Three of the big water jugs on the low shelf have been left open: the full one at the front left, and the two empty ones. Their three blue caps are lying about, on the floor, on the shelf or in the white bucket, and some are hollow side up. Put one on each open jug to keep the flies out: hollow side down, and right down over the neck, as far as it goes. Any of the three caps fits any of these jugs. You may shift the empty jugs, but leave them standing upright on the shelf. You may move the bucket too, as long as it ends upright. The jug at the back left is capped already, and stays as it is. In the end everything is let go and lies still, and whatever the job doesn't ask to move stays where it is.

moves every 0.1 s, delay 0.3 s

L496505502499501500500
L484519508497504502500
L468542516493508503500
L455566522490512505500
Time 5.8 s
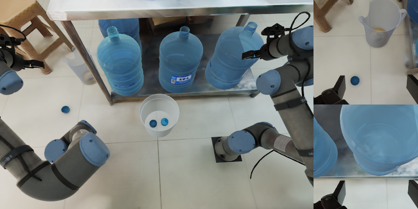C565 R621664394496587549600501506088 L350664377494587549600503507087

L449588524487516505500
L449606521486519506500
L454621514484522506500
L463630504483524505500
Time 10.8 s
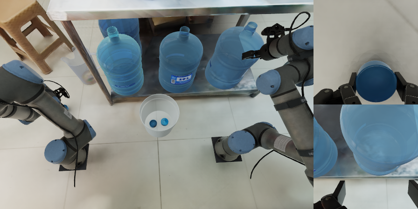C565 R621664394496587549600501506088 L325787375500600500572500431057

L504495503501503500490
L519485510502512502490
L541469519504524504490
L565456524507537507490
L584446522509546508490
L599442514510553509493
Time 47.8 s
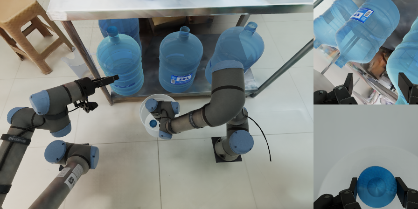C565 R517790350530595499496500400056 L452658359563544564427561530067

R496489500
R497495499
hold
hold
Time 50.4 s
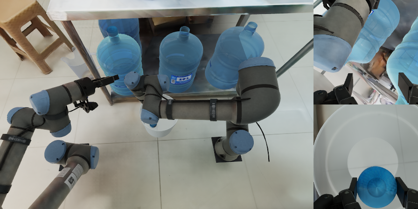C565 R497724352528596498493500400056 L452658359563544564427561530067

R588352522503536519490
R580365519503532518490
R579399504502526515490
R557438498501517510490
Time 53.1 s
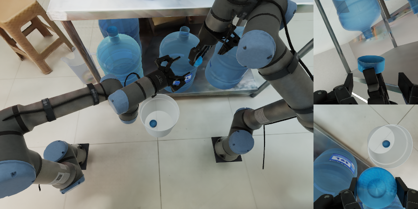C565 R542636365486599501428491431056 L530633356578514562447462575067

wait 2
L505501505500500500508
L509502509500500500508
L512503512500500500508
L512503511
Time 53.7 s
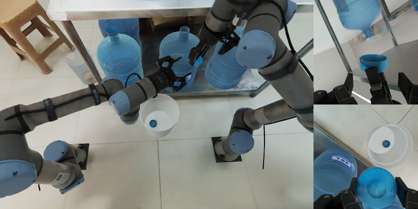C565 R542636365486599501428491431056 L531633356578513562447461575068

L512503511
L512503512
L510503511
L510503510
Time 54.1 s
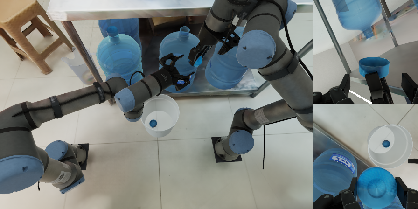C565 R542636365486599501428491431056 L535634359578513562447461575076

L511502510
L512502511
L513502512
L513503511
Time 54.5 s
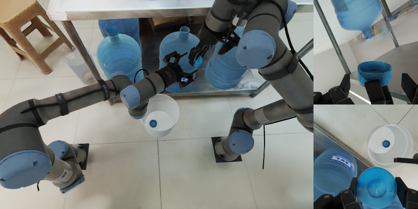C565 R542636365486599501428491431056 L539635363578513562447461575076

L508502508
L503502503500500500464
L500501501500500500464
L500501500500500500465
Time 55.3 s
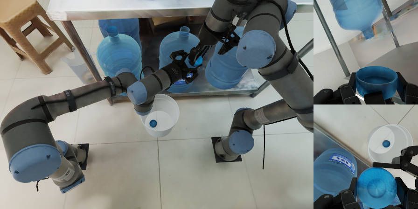C565 R542636365486599502428491431056 L544635367578513562446461575057

hold
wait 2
R499500500500500500514
R499500500500500500512
R499500500500500500512
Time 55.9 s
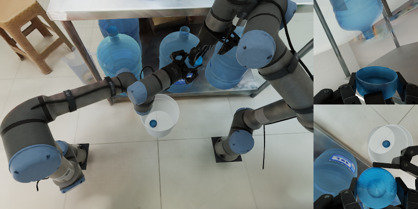C565 R542636365486599501428491431056 L544635367578513562447461575057

R500500500500500500506
hold
hold
hold
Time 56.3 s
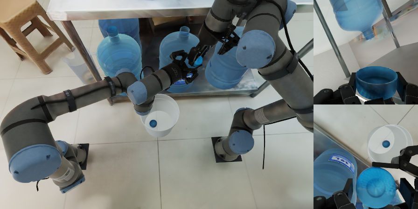C565 R542636365486599501428491431068 L544636367578513562447461575057

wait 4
R501494500 L500498500
R501488500 L500497500
R502484500 L500496500
R502485500 L500495500
R502486500 L500495500
R501487500 L500495500
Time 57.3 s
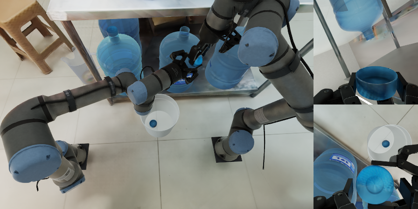C565 R542634364486599501428491431068 L544636367577514562447461575057

R501490500 L499496500
R502491500 L499496500
R502492500 L500496500
R501492501 L500497500
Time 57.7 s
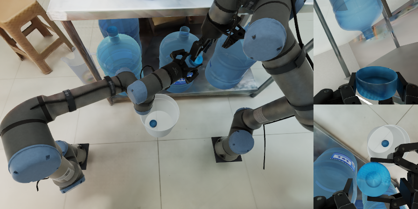C565 R543629364486599501428491431068 L544635367577514562447461575057

R501493501 L500497500
R501493501 L500498500
R501494500 L500497500
R501495500 L500497500
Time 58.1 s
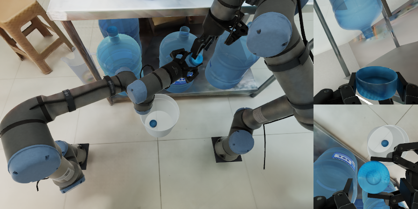C565 R543626364486599501428491431068 L544634367577513562447461575057

R501496500 L500497500
R501496500 L500498500
R500496500 L500498500
R501496500
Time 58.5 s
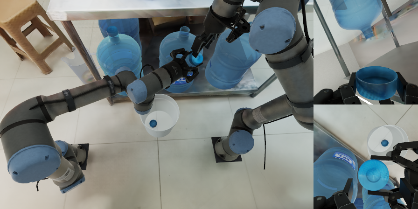C565 R543623364486599501428491431068 L544633367577513562447461575057

R500497500 L499498500
R501497500 L499498500
R500498500
R501497500
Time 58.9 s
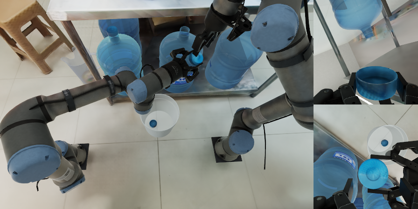C565 R544622364486599501428491431068 L544633367577513562447461575057

R500498500 L501499500
R501497500
R500498500
R501497500
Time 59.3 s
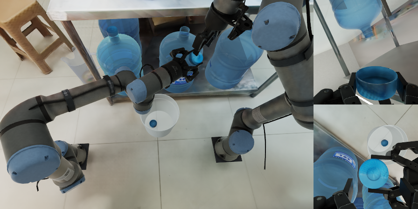C565 R544621364486599501428491431068 L544632367577513562447461575057

R500498500 L500501500
R501497500
R500498500
hold
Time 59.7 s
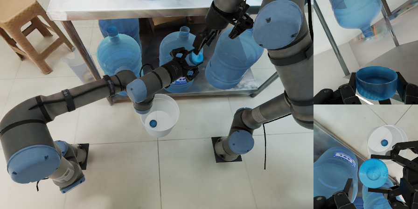C565 R544620364486599501428491431068 L544632367578513562447461575057

hold
hold
hold
L501500515498497497490
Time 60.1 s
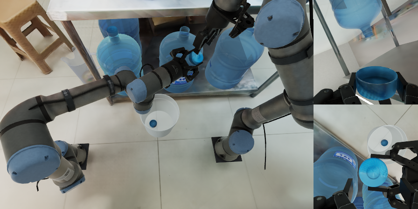C565 R544619364486599501428491431068 L544632367577513562447461575057

L503502555496489492490
L502506607493479483490
L494515643491471477490
L492513600494480483490
L484519595495480483490
L479522586497482483490
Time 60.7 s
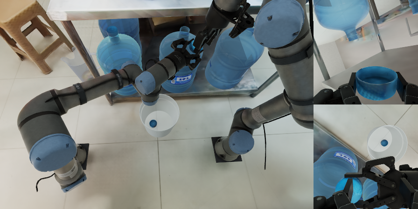C565 R544619364486599501428491431068 L546634390568508573431473567057

L476524590496481482490
L486513541498491492490
L496502511
hold
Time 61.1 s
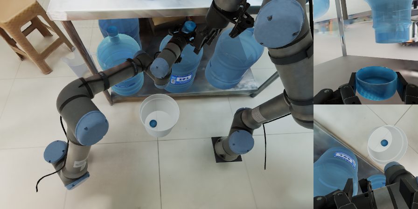C565 R544619364486599501428491431068 L542641427548501588412496548057

hold
hold
hold
L499503500
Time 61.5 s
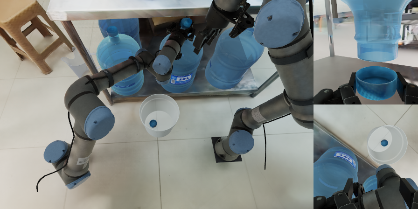C565 R544619364486599501428491431068 L540643434543501590410500543057

L499506500
L499508499
L500508500
L500508500
L500507500
L499506499
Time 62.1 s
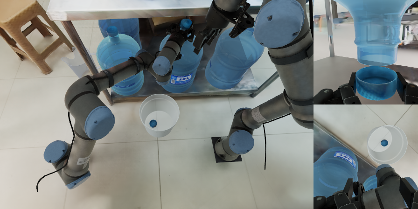C565 R544619364486599501428491431068 L539645434543501590410500543057

L499506499
L499505500
L500504500
L500503500
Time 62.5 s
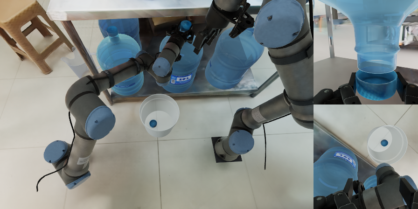C565 R544619364486599501428491431068 L539647433543501590410500543057

L500504500
L500503500
L500504500
L500504500
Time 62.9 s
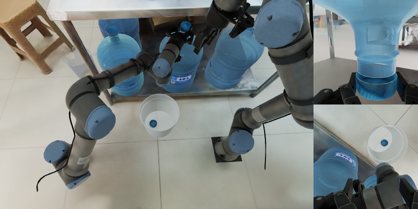C565 R544619364486599501428491431068 L539648433543501590410500543057

L500504500
L500503500
L500503500
L500503500
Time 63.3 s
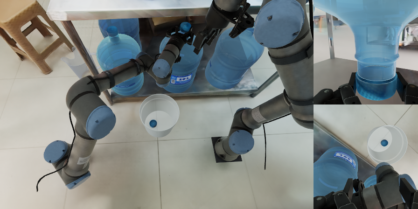C565 R544619364486599501428491431068 L539649433543501590410500543057

L500504500
L500504500
L500504500
L500503500
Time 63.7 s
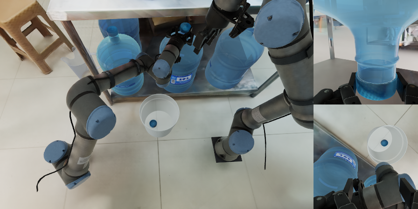C565 R544619364486599501428491431068 L539650433543501590410500543057

L500502500
hold
hold
hold
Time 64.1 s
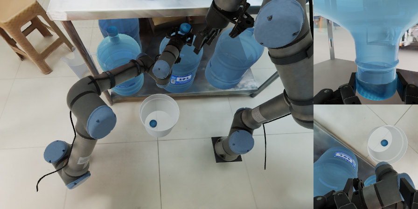C565 R544619364486599501428491431068 L539651433543501590410500543057

L500505500
L500509500
L500510500
L500509500
L500507500
L500506500
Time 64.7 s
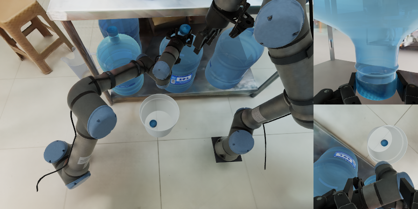C565 R544619364486599501428491431068 L539653433543501590410500543057

L500502500
hold
L500502500500501500521
L500502500500501500521
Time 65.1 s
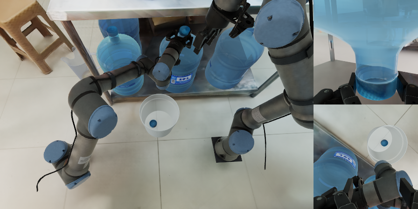C565 R544619364486599501428491431068 L539655433543500590410500543057

L500502500500500500521
L500498500500500500512
hold
hold
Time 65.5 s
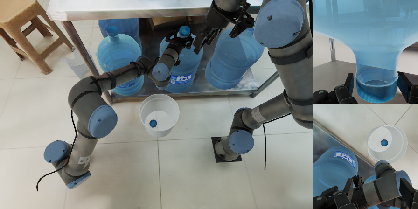C565 R544619364486599501428491431068 L539656433544500590410500544072

L499498500
L499498500
hold
hold
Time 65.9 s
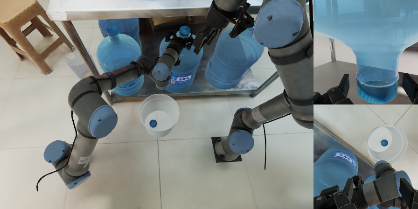C565 R544619364486599501428491431068 L540656433544501590410500544078

hold
L500494500500500500506
L500488500500500500506
L500483500500500500505
L500482500
L500482500
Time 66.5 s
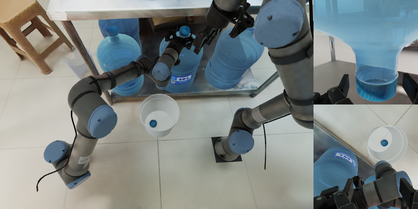C565 R544619364486599501428491431068 L539654433544501590410500544081

L500482500
L500486500
L500493500
L500498500
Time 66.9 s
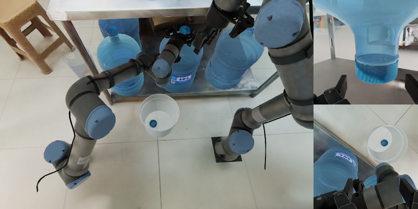C565 R544619364486599501428491431068 L539648433544501590410500544084

hold
hold
L501499499500500501500
L502499496498500506500
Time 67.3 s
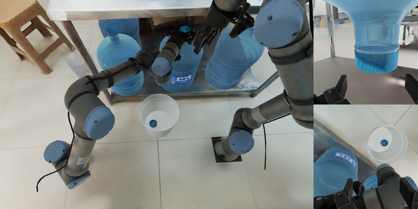C565 R544619364486599501428491431068 L539646433544501590410500544084

L503499490495502512500
L503500482492503518500
L501503475490505522500
L498506468489506525500
L493508463488507527500
L489510458488508527500
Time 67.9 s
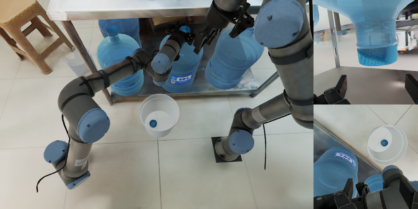C565 R544619364486599501428491431068 L540646429545513588412488546084

L485511455488509526500
L482512455489509524500
L481511459490508520500
L484510467493506516500
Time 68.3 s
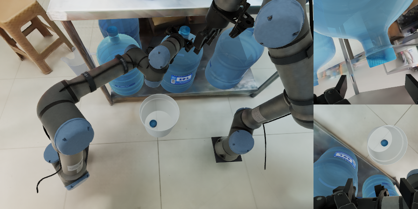C565 R544619364486599501428491431068 L536649416543540581424467557084

L489507478495504510500
L496504490498502505500
L499502497
hold
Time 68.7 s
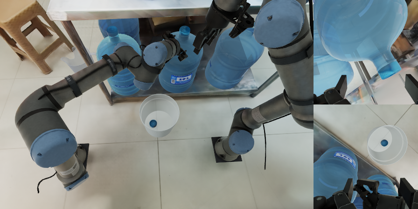C565 R544619364486599501428491431068 L529652403538558572439457567084

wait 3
L501506498499501501500
L504521493496502505500
L508543485491505511500
L511564475486508518500
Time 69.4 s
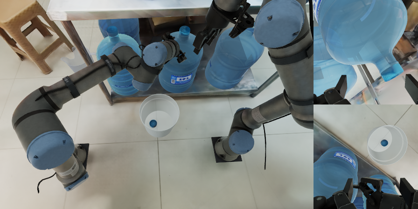C565 R544619364486599501428491431068 L529653401538559571441456568084

L509579465483510522500
L505589455480512526500
L499594446478513528500
L491594438476514529500
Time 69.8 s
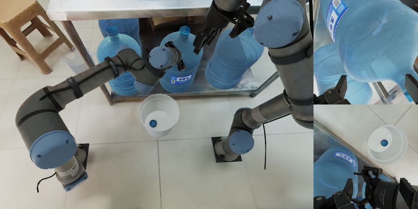C565 R544619364486599501428491431068 L531669395532572561453456576084

L484587433476514529500
L477578432476513528500
L472567433477512527500
L471553439479511523500
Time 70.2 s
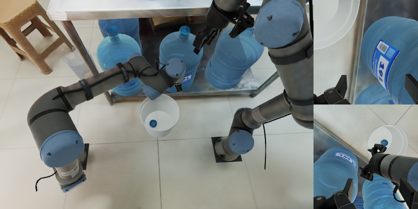C565 R544619364486599501428491431068 L529701375510593536481466592084

L473539448482509520500
L478528460486507515500
L485516475491504510500
L494507489496502504500
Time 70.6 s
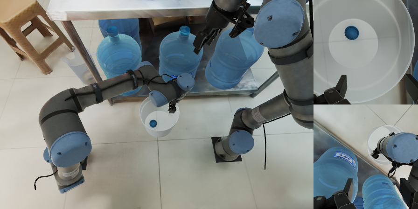C565 R544619364486599501428491431068 L518724353481598511503490599084

L498503497
hold
hold
hold
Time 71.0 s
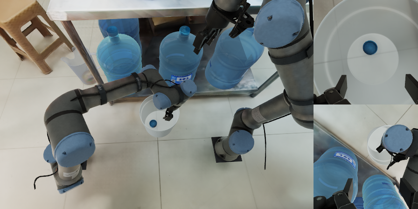C565 R544619364486599501428491431068 L513730344470595502509500600084

hold
L500508501
L497527504
L491554506
L483576508
L476587506
L471588502
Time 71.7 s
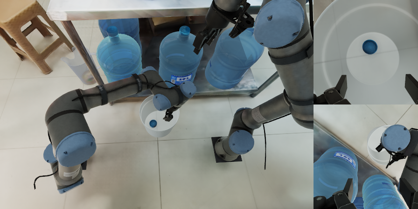C565 R544619364486599501428491431068 L512735345470595502509500600084

L468580498
L470564496
L478541497
L490518498
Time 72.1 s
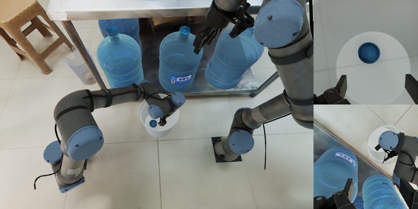C565 R544619364486599501428491431068 L504765346470595502509500600084

L497504500
hold
hold
hold
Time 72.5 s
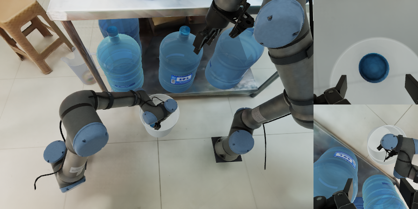C565 R544619364486599501428491431068 L497779346470595502509500600084

L498506501500500500488
L496512501500500500488
L495517500500500500489
L494517500
L496512500
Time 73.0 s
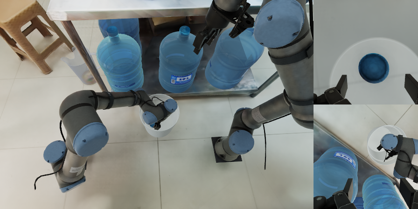C565 R544619364486599501428491431068 L497780346470595502509500600077

L496512501
L496511500
L495514500
L496512500
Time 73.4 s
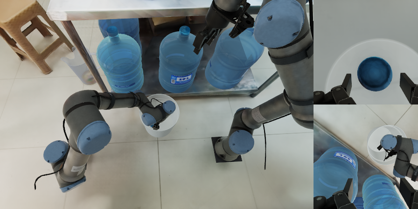C565 R544619364486599501428491431068 L495785346470595502509500600072

L496512501
L497510500
L497506500500500500468
L499502500500500500468
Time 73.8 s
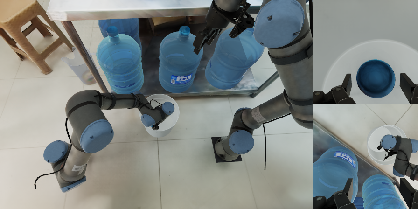C565 R544619364486599501428491431068 L494789346470595502509500600072

L499500500500500500469
L500500501500500500483
L500500501500500500483
L500500500500500500483
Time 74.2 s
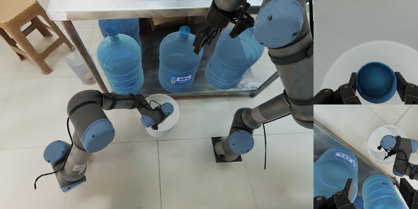C565 R544619364486599501428491431068 L493791346470595502509500600057

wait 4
L502494500
L504488500
L506483500
L506483500
L506483500
L504488500
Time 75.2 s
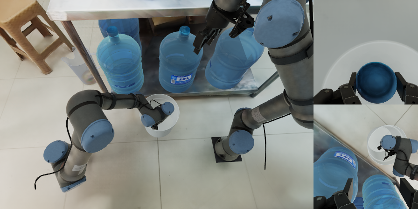C565 R544619364486599501428491431068 L494789346470595502509501600057

L503494500
hold
hold
hold
